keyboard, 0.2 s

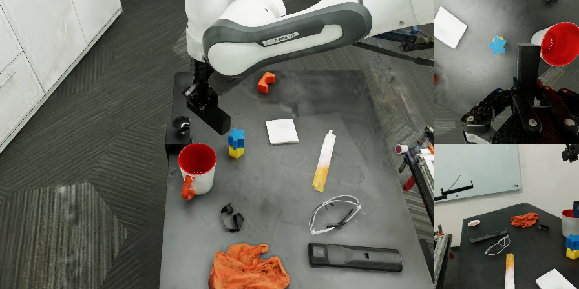R -21 691 606, -2 100 -3, -73 -4 -68, 28. Camera 869, 0 81 58, 100 0 0

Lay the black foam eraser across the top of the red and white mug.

> a10 f4 s26 x28
